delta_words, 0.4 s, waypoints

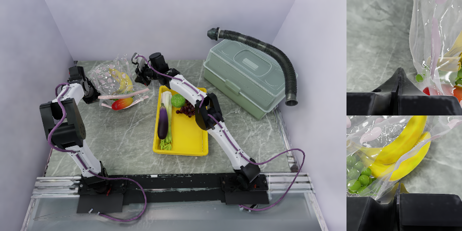R -179 847 715, -87 40 29, 31 -3 95, 0. L -369 870 608, -7 84 53, 83 -24 50, 0. Camera 942, 1 86 51, 100 -1 0

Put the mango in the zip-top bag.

R right 22 down 28 away 3 tipnear 3 ccw 1 tipright 2 L left 3 down 8 near 5 cw 1 tipright 2
